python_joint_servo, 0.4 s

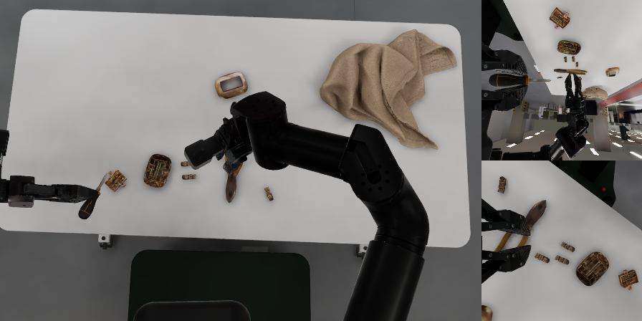R joints -93 -21 121 -87 -32 20 48, 428 -19 38, -13 21 -97, 85 53 0, 20. L joints -83 81 -101 -88 112 66 -45, 319 259 188, 2 -92 -38, 4 -38 92, 18. Camera 180 -61 1291, 20 0 -98, 2 -100 0
right.servo_j([-1.632, -0.372, 2.119, -1.516, -0.552, 0.341, 0.833])
right.gripper.move(0.020)
left.servo_j([-1.448, 1.416, -1.768, -1.536, 1.952, 1.154, -0.785])
left.gripper.move(0.018)

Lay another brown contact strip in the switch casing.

right.servo_j([-1.639, -0.407, 2.162, -1.464, -0.357, 0.006, 0.943])
left.servo_j([-1.483, 1.453, -1.745, -1.605, 1.992, 1.159, -0.636])
left.gripper.move(0.000)
